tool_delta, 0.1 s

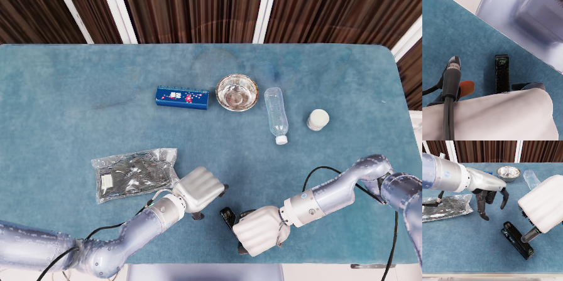R 100 749 45, 1 100 2, -85 2 -53, 53, tips 1 88 127, -9 132 150, -15 76 83, -32 81 78, -49 78 72. L -2 750 112, 31 90 -32, 69 2 72, 59, tips 8 84 129, 24 134 145, 24 81 83, 41 86 74, 58 82 68. Camera 843, 0 94 35, 100 0 0

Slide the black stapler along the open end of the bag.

R522472494501501508506t500500500i500500500 L475509516506500511501i500500500
